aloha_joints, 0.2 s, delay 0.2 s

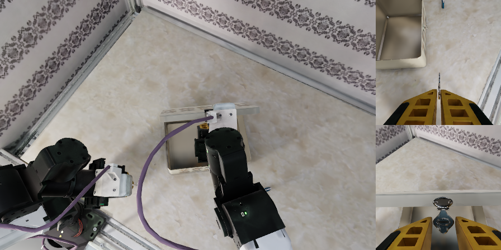R joints 49 98 82 -20 10 9, 356 49 224, 67 46 -58, 57 -82 0, 23. L joints -25 36 39 -53 24 26, 149 161 169, 37 -61 -70, -86 -51 -1, 1. Camera 164 12 752, 30 16 -94, 49 -87 1
[-0.445, 0.633, 0.688, -0.926, 0.419, 0.458, 0.01, 0.848, 1.714, 1.432, -0.354, 0.183, 0.153, 0.25]

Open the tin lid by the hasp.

[-0.445, 0.633, 0.688, -0.926, 0.419, 0.458, 0.00, 0.815, 1.905, 1.765, -0.561, 0.134, 0.133, 0.22]
